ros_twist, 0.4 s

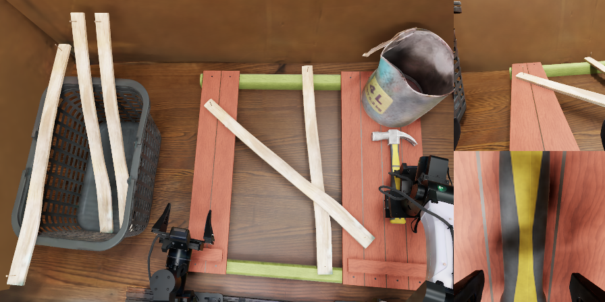R 285 -322 88, 3 0 -100, -2 -100 0, 61. L 243 227 195, 99 -12 -4, -13 -99 -4, 102. Camera 156 7 1128, 26 13 -96, 4 -99 -13

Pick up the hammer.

right_twist: {linear: {x: -0.002, y: 0.001, z: -0.025}, angular: {x: 0.00, y: 0.01, z: 0.00}}
right_gripper: {position: 0.048}
left_twist: {linear: {x: 0.000, y: 0.000, z: 0.000}, angular: {x: 0.00, y: 0.00, z: 0.00}}
left_gripper: {position: 0.102}
